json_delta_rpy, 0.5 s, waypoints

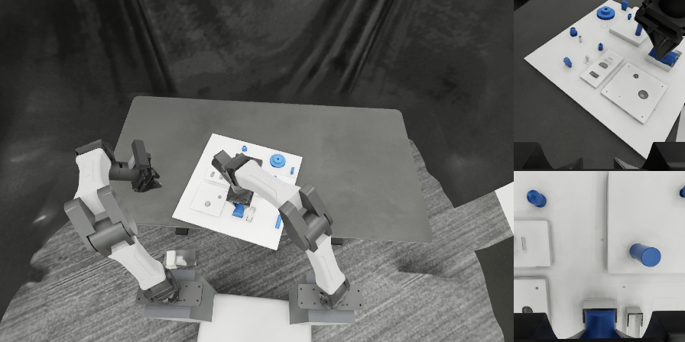R 280 44 41, 16 -5 -99, -27 -96 1, 29. L 334 322 109, 30 -70 -65, -92 -39 0, 35. Camera -92 -14 961, 49 0 -87, 2 -100 1

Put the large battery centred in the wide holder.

{"right": {"position": {"x": 1.9, "y": -0.5, "z": 2.6}, "rotation": {"roll": -0.8, "pitch": -5.9, "yaw": 0.0}, "grip": 0.00}, "left": {"position": {"x": 0.1, "y": -0.1, "z": 0.1}, "rotation": {"roll": 0.1, "pitch": 0.0, "yaw": 0.0}}}
